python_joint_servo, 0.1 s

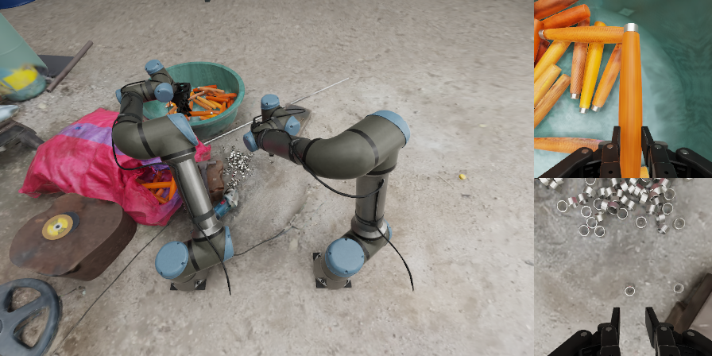R joints -54 -111 -99 -61 89 -54, 553 -57 97, 0 0 -100, 100 0 0, 32. L joints -69 -135 -57 -73 77 111, 818 400 134, 14 -21 -97, -99 0 -14, 26. Camera -199 -45 1006, 55 1 -84, -1 -100 -2
right.servo_j([-0.943, -1.934, -1.737, -1.069, 1.557, -0.942])
right.gripper.move(0.032)
left.servo_j([-1.200, -2.360, -0.996, -1.281, 1.339, 1.939])
left.gripper.move(0.026)

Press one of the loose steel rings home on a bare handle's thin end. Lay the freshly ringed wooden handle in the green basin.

right.servo_j([-0.943, -1.981, -1.775, -0.984, 1.557, -0.942])
left.servo_j([-1.201, -2.401, -1.069, -1.170, 1.340, 1.938])
left.gripper.move(0.000)
